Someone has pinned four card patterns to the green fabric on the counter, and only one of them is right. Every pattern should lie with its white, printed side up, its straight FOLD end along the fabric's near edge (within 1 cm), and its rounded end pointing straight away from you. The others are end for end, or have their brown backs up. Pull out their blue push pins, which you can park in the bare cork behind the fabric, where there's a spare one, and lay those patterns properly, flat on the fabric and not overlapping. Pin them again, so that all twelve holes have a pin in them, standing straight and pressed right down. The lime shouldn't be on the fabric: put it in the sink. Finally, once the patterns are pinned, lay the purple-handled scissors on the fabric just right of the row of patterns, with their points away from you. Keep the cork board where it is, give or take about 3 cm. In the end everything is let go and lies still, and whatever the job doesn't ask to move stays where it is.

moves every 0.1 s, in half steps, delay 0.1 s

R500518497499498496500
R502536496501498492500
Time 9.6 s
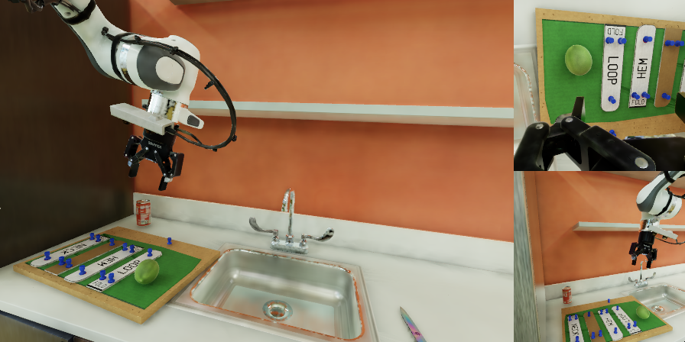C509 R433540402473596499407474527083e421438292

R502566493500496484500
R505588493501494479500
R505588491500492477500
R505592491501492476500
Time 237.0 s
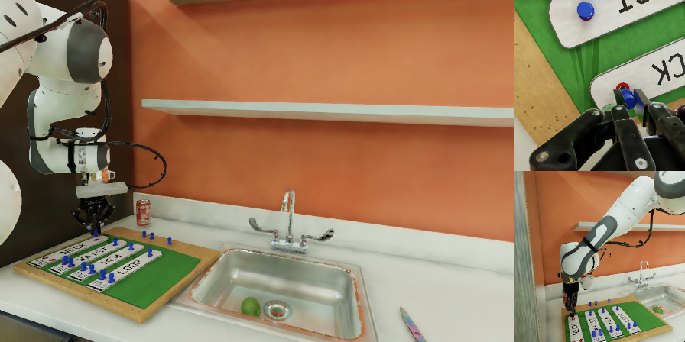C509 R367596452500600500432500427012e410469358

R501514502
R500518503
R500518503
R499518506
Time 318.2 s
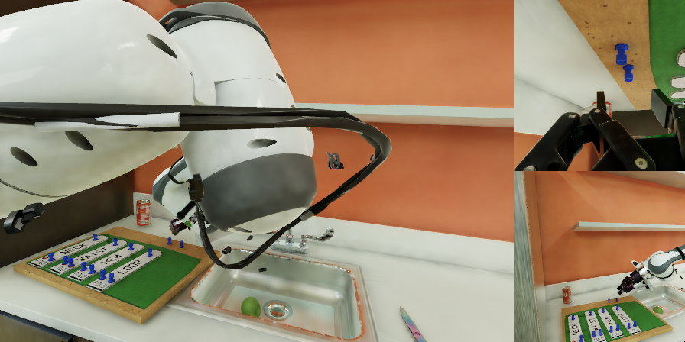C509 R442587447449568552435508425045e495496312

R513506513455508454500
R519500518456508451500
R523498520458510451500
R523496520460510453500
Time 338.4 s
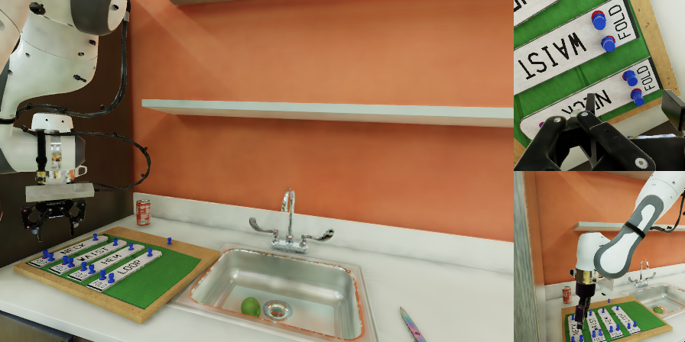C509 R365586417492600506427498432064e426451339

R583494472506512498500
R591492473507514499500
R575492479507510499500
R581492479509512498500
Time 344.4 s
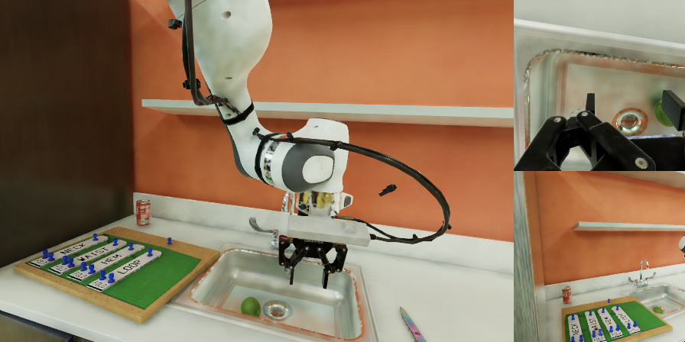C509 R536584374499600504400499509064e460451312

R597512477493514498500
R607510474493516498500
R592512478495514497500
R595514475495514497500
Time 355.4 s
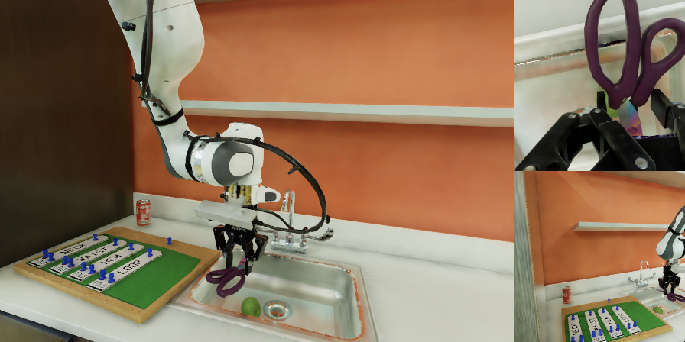C509 R493588393500600499409500541045e443445320

R398482507
R416482503
R413482503501506502490
R411482504501506502490
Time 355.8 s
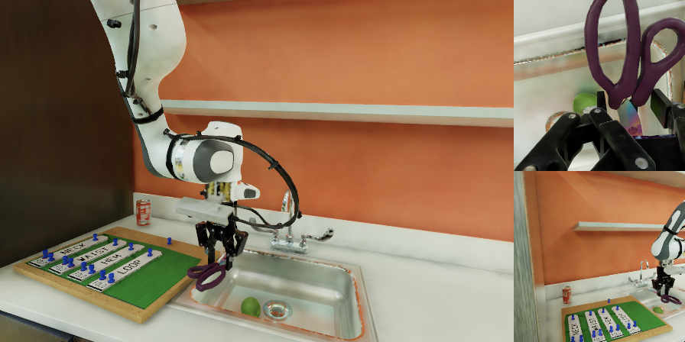C509 R481587396500600499409500541045e439444320

R404484508500506500490
R418484504
R414484505
R413484503502506499490
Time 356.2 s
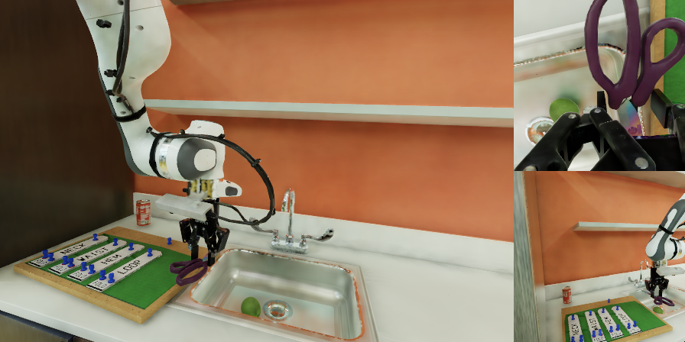C509 R468587400499600499409500542045e435443320

R405484506502506499490
R422484501
R419484501
R417486502
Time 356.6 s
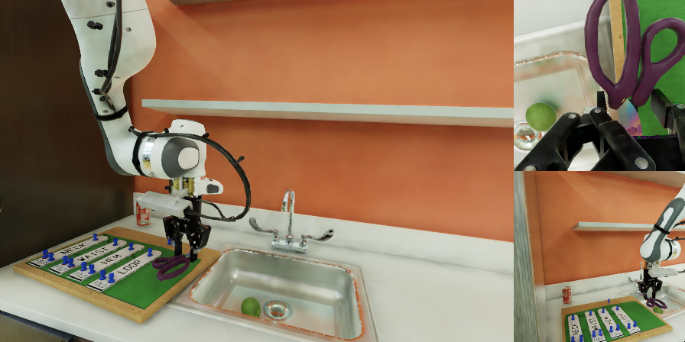C509 R456587404499600499410499543045e432443321

R414488505
R422502501
R433516500
R458534492
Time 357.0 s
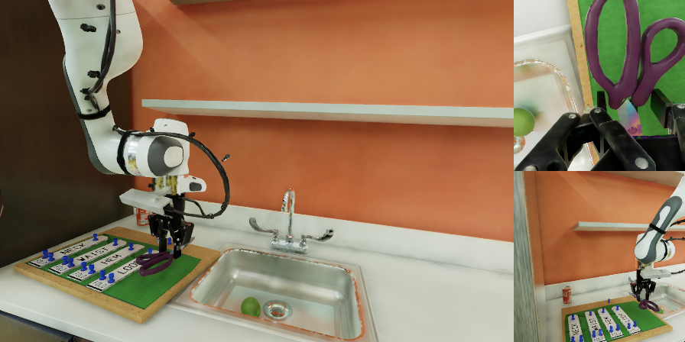C509 R444587407499600500410499544045e431443323

R476546489
R490540487
R496538488
R500532490
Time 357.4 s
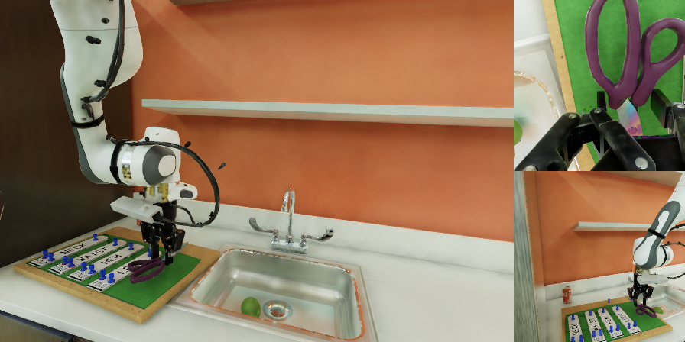C509 R441594406498600500410499545045e432445326

R501528492
R501522492
R499520493
R501516494
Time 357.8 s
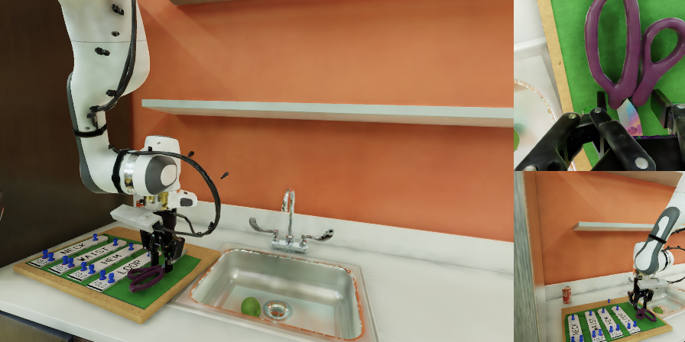C509 R441598406498600500411499545045e434447329

R501512494
R502512496
R500512497
R500508497
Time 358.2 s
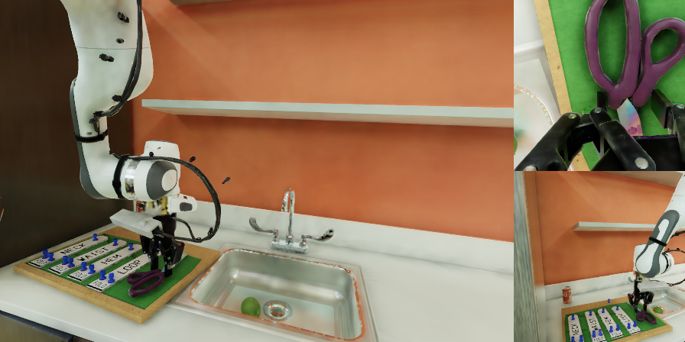C509 R441601406498600500411499545045e435448331

hold
R499502496
R499502496
R499502496
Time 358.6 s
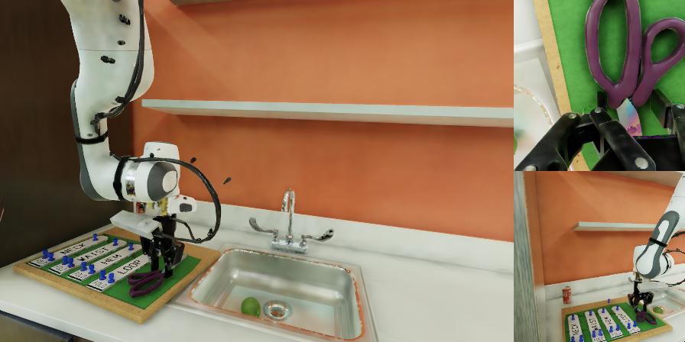C509 R441601406499600500411499545044e435448331

R499502496
R499502496
R499502496
R499502496
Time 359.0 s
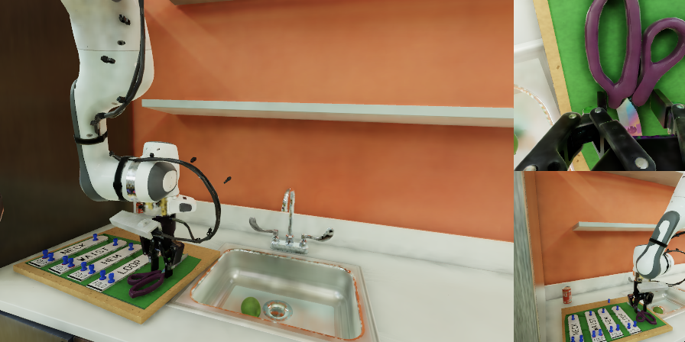C509 R441601406500600500411500545044e435448331

R499502496
R499502496
R499502496
R499502496
R499502496500502500518
R499502496500502500518
R499502496500502500518
R502498499500500500513
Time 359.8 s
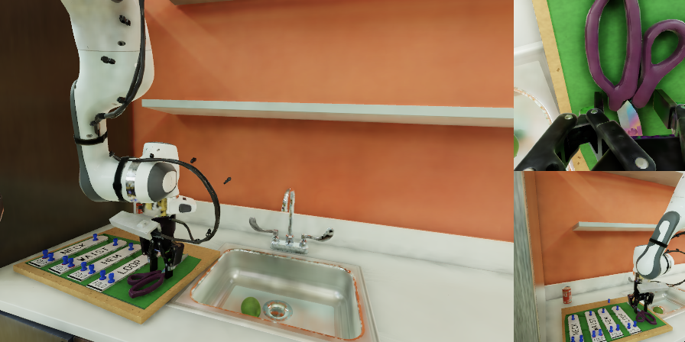C509 R441602405499600499411500546054e435448332

R504492505
R503488507
R503488507
R504490505
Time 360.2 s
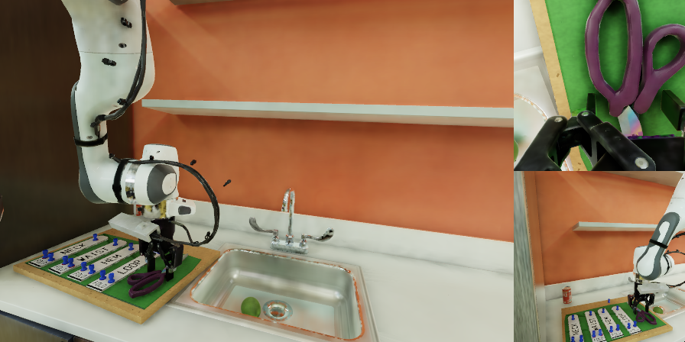C509 R441602405499600499411500546062e436449332

R504490505
R502492503
R503494500
hold
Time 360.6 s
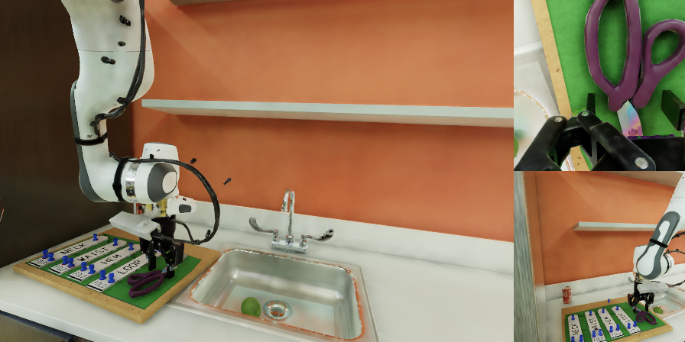C509 R441601406500600500411500546062e435448331

R500478497
R499458496
R498416491
R493380485
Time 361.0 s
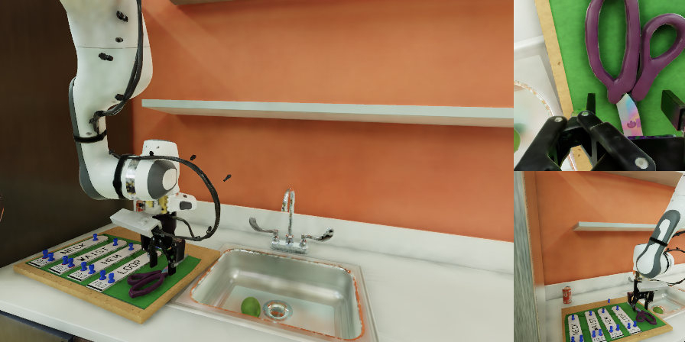C509 R442598407500600501411500546062e434447329

R493354475496500501521
R491342463497500500521
R490364459497500500518
R489392458498500501510
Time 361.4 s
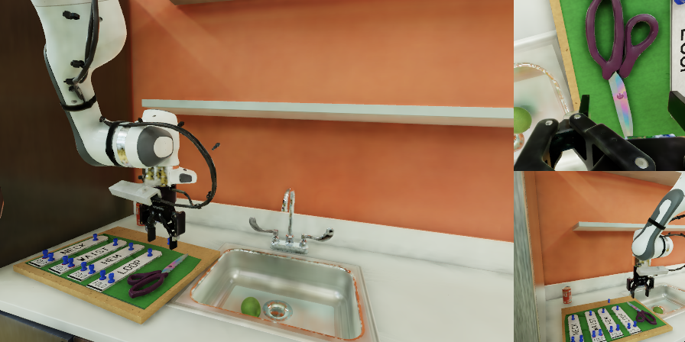C509 R442576406501600501411500546081e424441315

R490438462
R489474470497498505500
R488498479495498507500
R488508484495498507500
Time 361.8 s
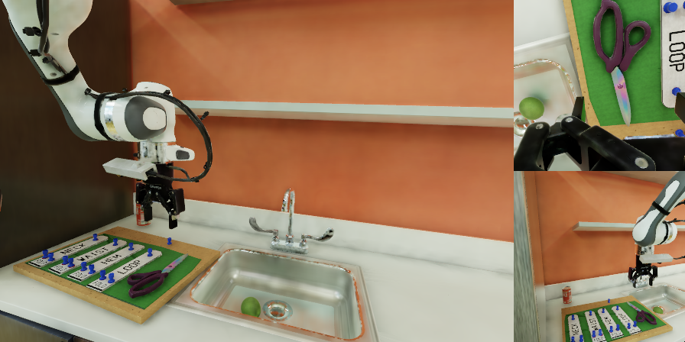C509 R442567403502600501411501546083e417438305

R487508487495500507500
R487508490495500507500
R489506493
R493504498
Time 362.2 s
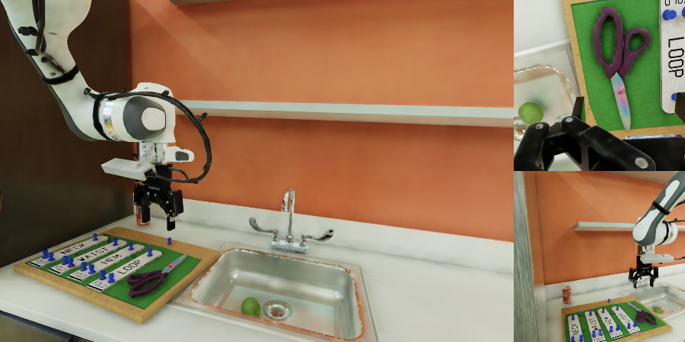C509 R441568402500600500411500546083e417438305

hold
hold
hold
R504502502
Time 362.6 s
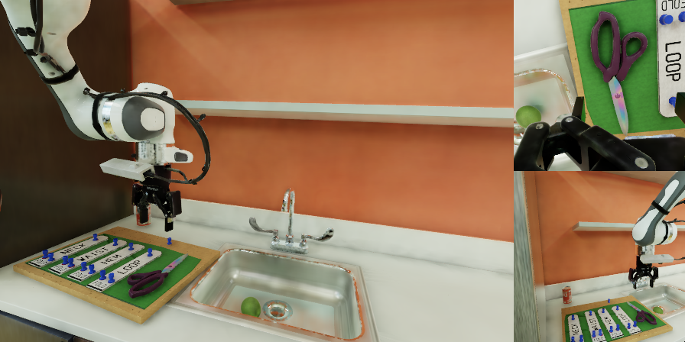C509 R440568402500600499411500545083e417438305

hold
hold
R501498504
R501498504
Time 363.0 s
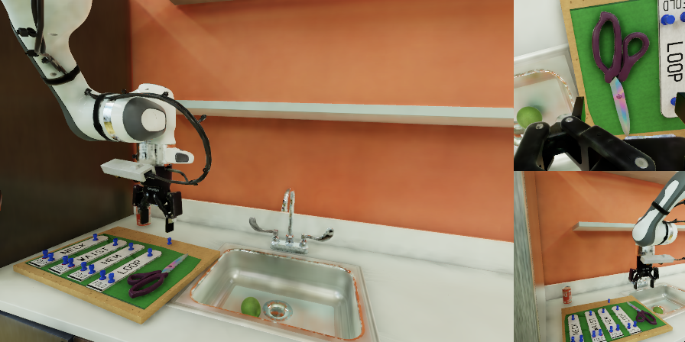C509 R440569401499600499411500546083e417438305

R501498504
hold
hold
hold
hold
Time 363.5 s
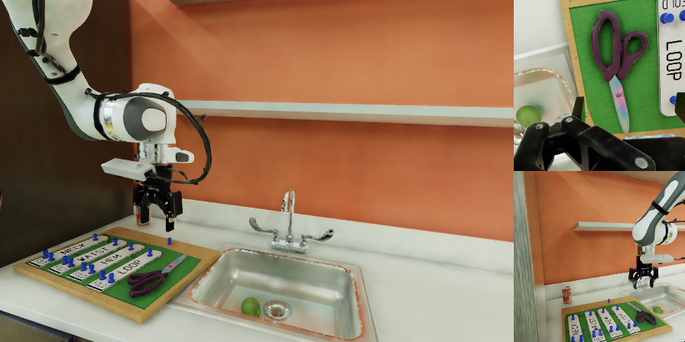C509 R440568402499600499411500546083e417438305

hold
hold
hold
hold
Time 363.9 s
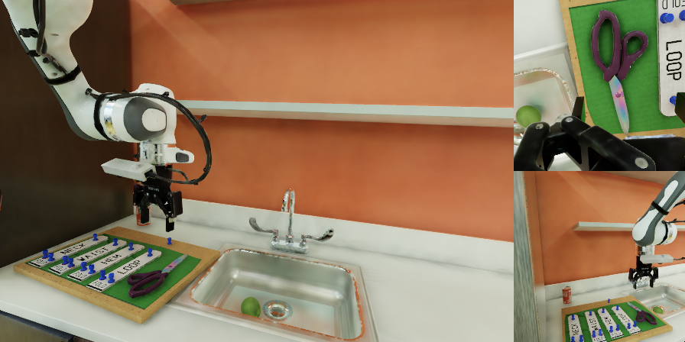C509 R440568402499600499411500546083e417438305

hold
hold
hold
hold
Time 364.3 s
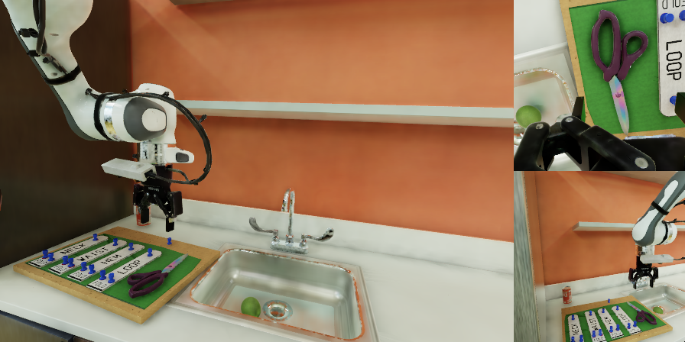C509 R440568402499600499411500546083e417438305

hold
hold
hold
hold
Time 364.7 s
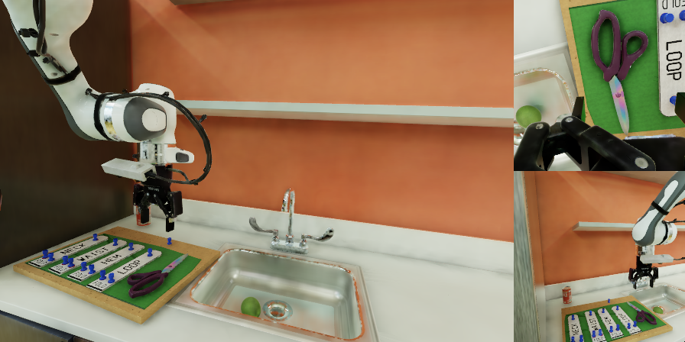C509 R440568402499600499411500546083e417438305

done
